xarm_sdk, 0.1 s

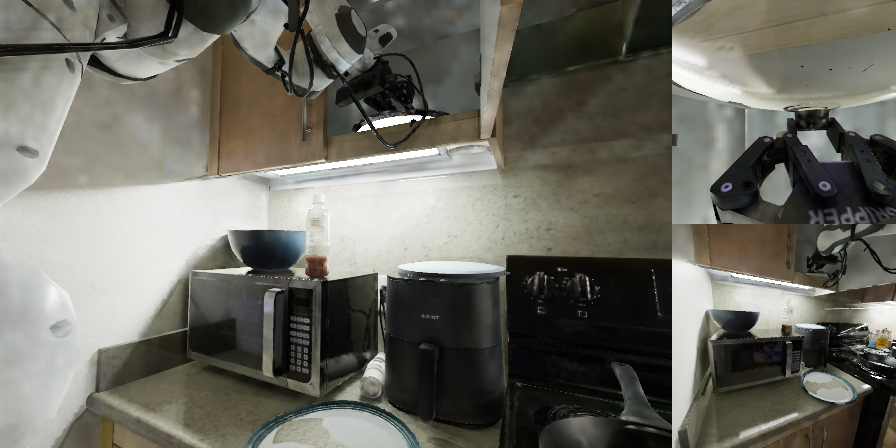R 788 -85 708, 84 -33 -43, 37 93 0, 40. Camera -30 -286 359, 90 43 7, 43 -90 1
arm.set_servo_cartesian([788.3, -84.9, 708.4, 179.4, 64.3, 158.0])
arm.set_gripper_position(382)

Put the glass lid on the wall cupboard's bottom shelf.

arm.set_servo_cartesian([787.1, -84.1, 707.4, 180.3, 63.9, 159.1])
arm.set_gripper_position(0)
